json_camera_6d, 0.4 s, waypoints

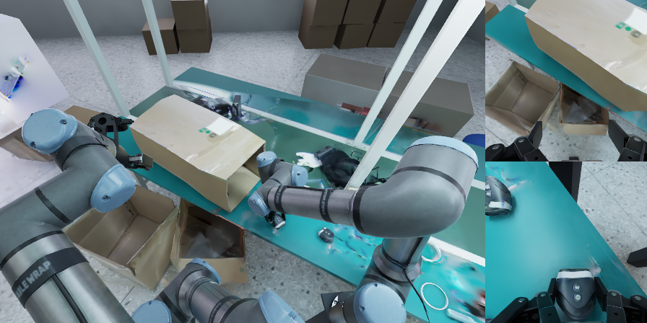R 155 257 967, 22 87 44, -86 39 -34, 54. L -326 21 672, -2 24 97, 100 -7 4, 87. Camera 926, -1 -66 -75
{"right": {"position": [0.155, 0.257, 0.967], "rotation": [0.466, 0.308, -0.830, -0.858, 0.388, -0.337], "gripper": 0.054}, "left": {"position": [-0.326, 0.021, 0.672], "rotation": [-0.073, -0.969, 0.236, 0.997, -0.066, 0.036], "gripper": 0.087}}

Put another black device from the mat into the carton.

{"right": {"position": [0.147, 0.221, 0.939], "rotation": [0.367, 0.337, -0.867, -0.912, 0.313, -0.265], "gripper": 0.040}, "left": {"position": [-0.326, 0.021, 0.672], "rotation": [-0.073, -0.969, 0.236, 0.997, -0.066, 0.036], "gripper": 0.087}}
